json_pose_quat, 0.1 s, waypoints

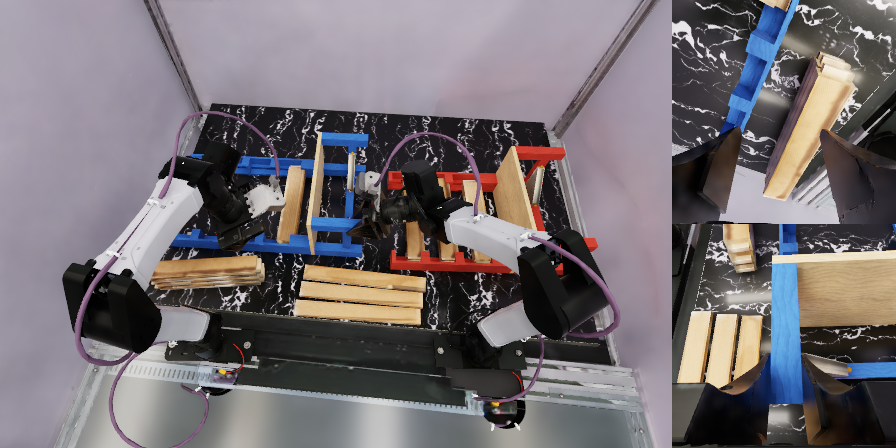R 246 -16 144, 4 93 -36, 100 -5 -1, 23. L 219 251 146, 14 -22 -97, -92 -38 -5, 69. Camera -193 -1 899, 51 3 -86, 3 -100 -1
{"right": {"position": [0.246, -0.016, 0.144], "rotation": [0.396, -0.598, -0.566, -0.407], "gripper": 0.023}, "left": {"position": [0.219, 0.251, 0.146], "rotation": [0.051, 0.822, -0.554, 0.121], "gripper": 0.069}}

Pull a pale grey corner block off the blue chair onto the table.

{"right": {"rotation": [0.396, -0.599, -0.564, -0.408], "gripper": 0.000}, "left": {"position": [0.255, 0.206, 0.172], "rotation": [0.038, 0.868, -0.466, 0.169], "gripper": 0.070}}
